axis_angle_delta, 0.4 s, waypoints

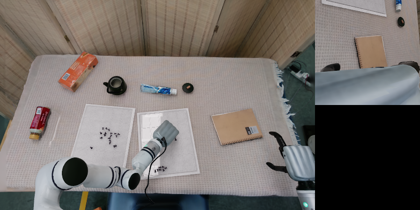R 332 -424 196, 49 42 -77, 85 -5 52, 103, tips -17 69 145, -20 159 147, -29 79 93, -42 84 75, -56 85 63. L 420 -59 38, -10 -16 -98, 74 -67 3, 7, tips 5 100 110, 25 112 140, 24 81 82, 39 86 72, 57 83 68. Camera 208 -20 875, 42 1 -91, -2 -100 -2

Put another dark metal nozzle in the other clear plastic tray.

right thumb: 0.0 0.0 0.0; middle: 0.0 0.0 0.0
left position: -0.2 -1.2 -1.6; rotation: -0.59 0.80 -0.11 0.4; gripper: 0.2; thumb: 0.0 0.0 0.0; index: 0.0 0.0 0.0; ring: 0.0 0.0 0.0; little: 0.0 0.0 0.0
